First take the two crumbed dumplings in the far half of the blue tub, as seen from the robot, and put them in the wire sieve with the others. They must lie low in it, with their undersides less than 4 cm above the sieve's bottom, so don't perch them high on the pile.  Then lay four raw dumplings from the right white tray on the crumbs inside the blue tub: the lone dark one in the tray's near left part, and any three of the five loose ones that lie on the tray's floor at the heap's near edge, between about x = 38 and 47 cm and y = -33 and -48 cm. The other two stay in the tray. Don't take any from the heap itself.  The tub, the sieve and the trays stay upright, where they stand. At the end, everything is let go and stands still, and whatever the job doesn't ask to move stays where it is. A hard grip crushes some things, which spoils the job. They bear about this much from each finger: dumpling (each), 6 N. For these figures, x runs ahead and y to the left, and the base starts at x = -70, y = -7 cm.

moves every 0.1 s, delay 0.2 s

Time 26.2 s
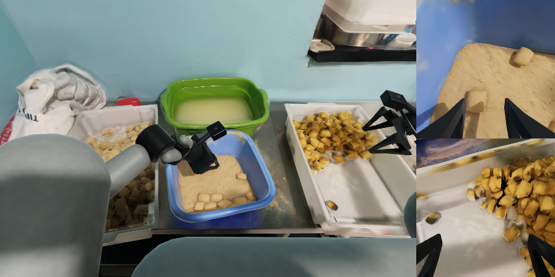C546 R612605350443580519531500595089e621560251 L506629350557577529546499411040e426583269

L499500501
hold
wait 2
L500507504
L500514507
L501517505
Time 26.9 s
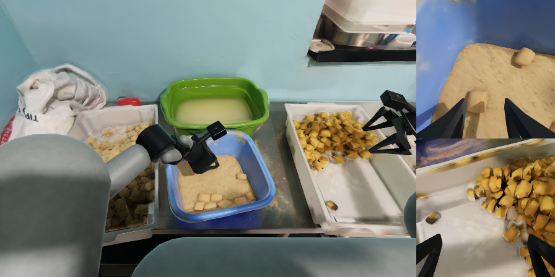C546 R612605350443580519531500595089e621560251 L505631351557577530547500412040e427584269

L502515504
L502511502
L502508499
L503504498
L502504498
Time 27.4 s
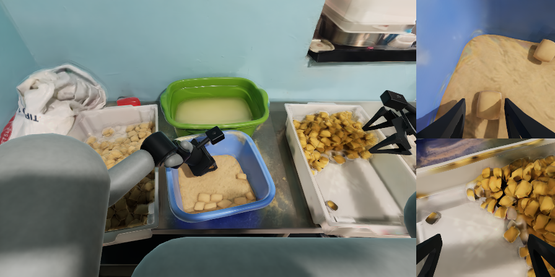C546 R612605350443580519531500595089e621560251 L505637354556577531548500412040e429586269

L502503498500501500483
L502503497500501500483
L502504497499500499491
L501504498
L501503497499500499495
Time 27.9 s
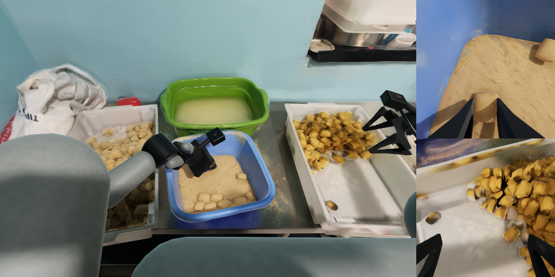C546 R612605350443580519531500595089e621560251 L505639354556577531547501412023e429586269

L500502497499500500495
L500502497
L501502497
L501501497
L501501498
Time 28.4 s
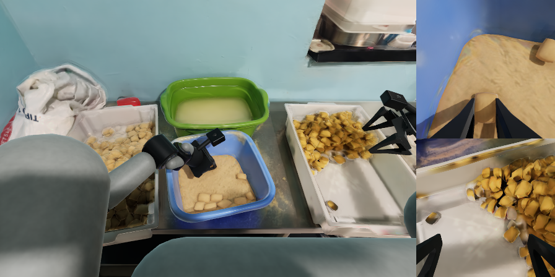C546 R612605350443580519531500595089e621560251 L505639354556577531547501412020e429586269

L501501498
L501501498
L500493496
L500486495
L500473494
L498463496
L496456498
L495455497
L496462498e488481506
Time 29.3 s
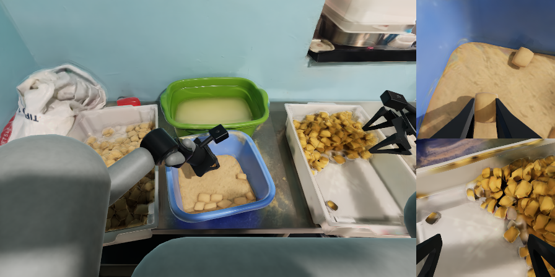C546 R612605350443580519531500595089e621560251 L507628348557577528547497412020e427584269

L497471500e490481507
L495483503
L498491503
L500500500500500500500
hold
